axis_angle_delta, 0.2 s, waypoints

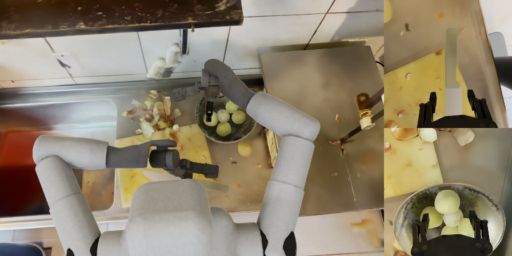R 501 -125 383, 0 2 -100, 100 -2 0, 72. L 235 -51 373, -6 -35 -93, -98 18 0, 57. Camera 12 -29 1476, 36 -2 -93, -6 -100 0

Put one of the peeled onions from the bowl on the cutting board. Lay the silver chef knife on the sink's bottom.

right position: 0.1 -1.5 0.0; rotation: -0.81 -0.33 0.48 1.2
left position: -0.4 -1.2 0.0; rotation: -0.04 -0.17 -0.98 2.3; gripper: 5.5
